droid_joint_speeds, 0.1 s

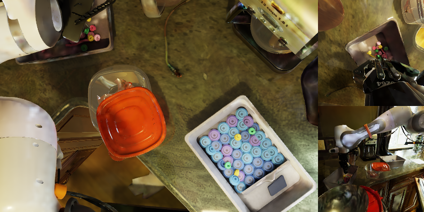R joints 9 40 6 -76 -6 116 -56, 710 166 67, -3 -1 -100, -95 30 2, 12. Camera 468 -213 999, 5 16 -99, 6 -99 -16

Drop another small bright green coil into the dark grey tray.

[0.01, 0.05, 0.00, 0.02, -0.01, 0.02, 0.03, 0.60]
